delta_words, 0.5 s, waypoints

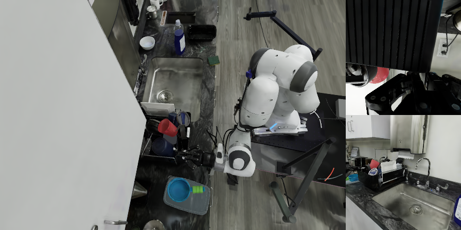R -61 1005 298, -97 3 25, -25 7 -97, 11. Camera 1324, -9 88 46, 100 10 0

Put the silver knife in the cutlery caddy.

R right 1 down 3 away 2 tipaway 1 open 17
